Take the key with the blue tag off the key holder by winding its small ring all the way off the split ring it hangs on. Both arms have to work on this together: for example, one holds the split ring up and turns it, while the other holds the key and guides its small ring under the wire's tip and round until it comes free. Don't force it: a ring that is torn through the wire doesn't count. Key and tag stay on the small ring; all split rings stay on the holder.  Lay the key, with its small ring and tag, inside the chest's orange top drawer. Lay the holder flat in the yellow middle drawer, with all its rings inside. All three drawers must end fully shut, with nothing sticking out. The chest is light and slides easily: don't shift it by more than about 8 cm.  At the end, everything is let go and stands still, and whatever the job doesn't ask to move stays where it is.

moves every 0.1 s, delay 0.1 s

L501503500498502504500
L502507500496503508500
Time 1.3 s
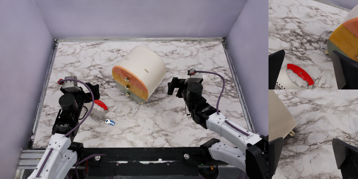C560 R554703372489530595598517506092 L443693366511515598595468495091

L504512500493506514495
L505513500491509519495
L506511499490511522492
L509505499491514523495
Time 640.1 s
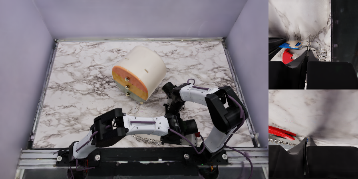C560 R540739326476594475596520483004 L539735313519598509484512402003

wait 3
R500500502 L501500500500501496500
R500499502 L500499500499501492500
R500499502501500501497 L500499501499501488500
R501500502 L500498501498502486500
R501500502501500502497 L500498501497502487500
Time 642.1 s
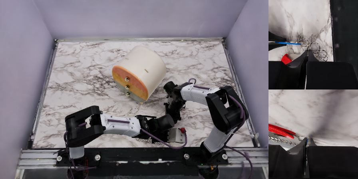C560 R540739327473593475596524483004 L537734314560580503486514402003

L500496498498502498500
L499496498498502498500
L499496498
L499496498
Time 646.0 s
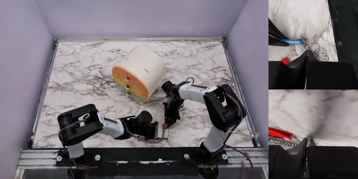C560 R540739328477594475597519483004 L535734316586550494485513402003

R497499499 L499502498
R497499500 L499502498
R498499500 L499502498
R498499500 L499502499
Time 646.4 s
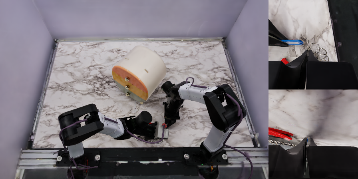C560 R539739328477594475597519483004 L535734315586550494485513402003

R498499500 L499502499
R498499500 L499502499
L499502499
hold
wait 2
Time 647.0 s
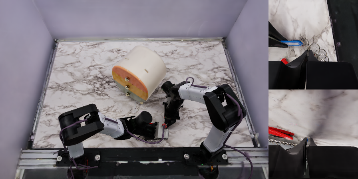C560 R539739327476594474596519482004 L535734315586550493485512402003

hold
hold
hold
R502501500
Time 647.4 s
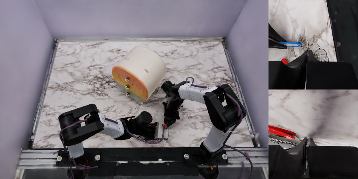C560 R538739328476593474596520482004 L535734315586550493485512402003

R502501500
R502501500 L499501500500500501514
R502501500 L499501500500500501514
R502501500 L499501501500500501511
R504501497 L499501503
R504500497 L499501503501498504500
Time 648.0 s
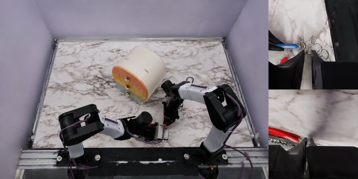C560 R538739329474594476596522482004 L535734314586550492484512402016

R504500497 L500500503501498507500
R504501497 L500500503502497513500
R504501497 L500500503503497518500
R504500497 L498500503505496521500
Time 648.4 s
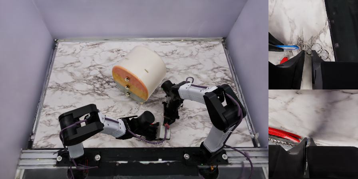C560 R538739328475594476596521483004 L536734314583555492484510402016

R503500498 L496500504506496523500
R502500499 L495500505507496523500
L495500506507496523500
L495501508507496520500
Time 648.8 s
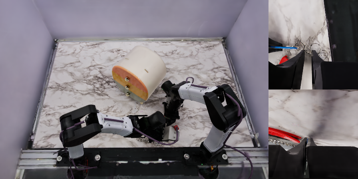C560 R539739328476594475596520483004 L537734313571570494483509402016

L495501510507496517500
R501501498 L495501510507497515500
L495500510506497514500
L496500510507497517500
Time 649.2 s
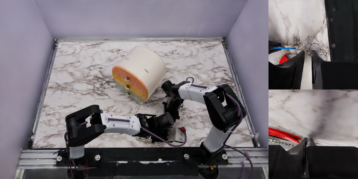C560 R539739328476594475596520483004 L538735312559581497483508402016

L496500510508496521500
L497499510509496523500
L496499510509496524500
L493498510508495524500
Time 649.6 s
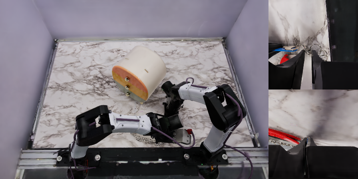C560 R539739328476594475596520483004 L539736312543590500482508402016

L493498509508495525500
L492498509508495522500
L490497509508496519500
L489495510507496513500
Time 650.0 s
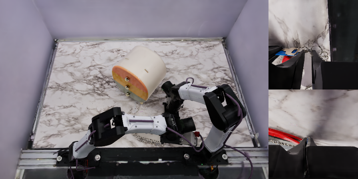C560 R539739327476594475596520483004 L540737312523597504482508402016

L491492511506497507500
L494492512506497504500
L497492511506497502500
L498492512506497501500
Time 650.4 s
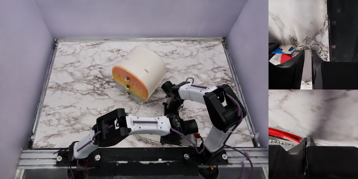C560 R539739328476594475596520483004 L538737312515599505482508402016

L500494510505498500500
L502496508503499499500
L503496505
L503497503
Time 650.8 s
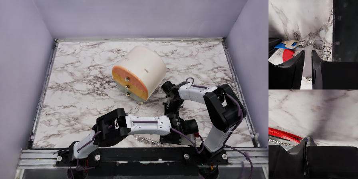C560 R539739328476594475596520483004 L537736314513599509483511402016

L502499501
L502499500
L502499500
L502499500
L502499500
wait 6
L501498501500500498500
R500499500 L500496501500500497500
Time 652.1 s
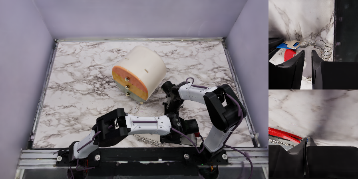C560 R539739328476594475596520483004 L538736314514599509483512402016

R500499501 L500494501500500495500
L497491501499501493500
L496489500499501493500
L498488500498501493500
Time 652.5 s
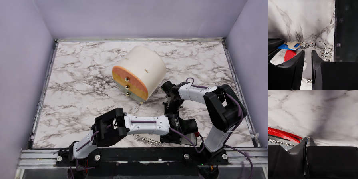C560 R539739328476594475596520483004 L538735314517598510484513402016

R500499502 L501491500498501494500
R500499502 L499496499498502496500
R500499504 L497499500498502498500
R500499505 L496499501498502498500
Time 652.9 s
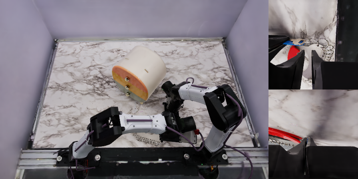C560 R539739328476594475596520483004 L539733315523597510485514402016

R499499507 L498497502498502497500
R499499508 L498497502498502497500
R499500507 L498496501498502497500
R500501505 L498497500498502497500
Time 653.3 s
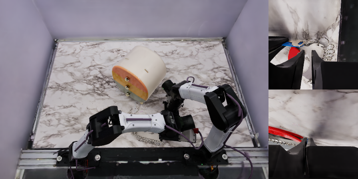C560 R539738329475594476596521482004 L539733317524597510485514402016

R500503503 L497497498498502498500
R500503502 L497497498498502499500
R500504501 L497497497
R500504501 L497497497
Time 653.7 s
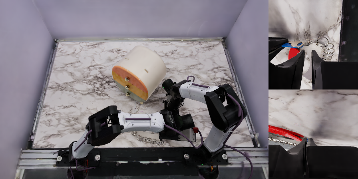C560 R539738330475594476596521482004 L539733317525596510485514402016

R500504501 L497498497
R500503501 L497499498
hold
hold
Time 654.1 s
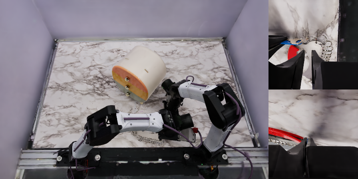C560 R539739330476594475596520483004 L538732316526596508483512402016

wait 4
R502500499
R503500499
R504500497
R505500496
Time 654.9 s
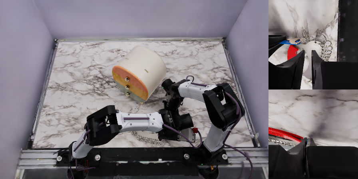C560 R539739330476594475596520483004 L538732316526596508483512402016

R506500494
R506500492
R507500490
R507500488
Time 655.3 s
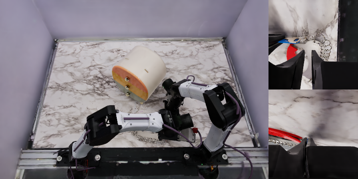C560 R540739330476594475596520483004 L538732316526596508483512402016

R507499488
R507498489
R506498490
R506499490
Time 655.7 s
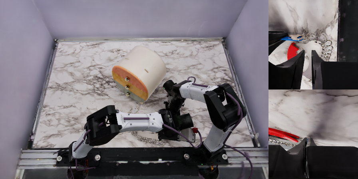C560 R541739328476594474596520483004 L538732316526596508483512402016

R504499491
R504499492
R503499493
R503499494
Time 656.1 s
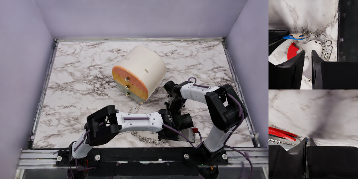C560 R541739327476594474596520483004 L538732316526596508483512402016

R503500494
R503500494
R502499496
hold
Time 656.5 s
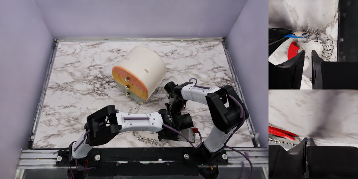C560 R542739326476594474597520483004 L538732316526596508483512402016

hold
hold
hold
hold
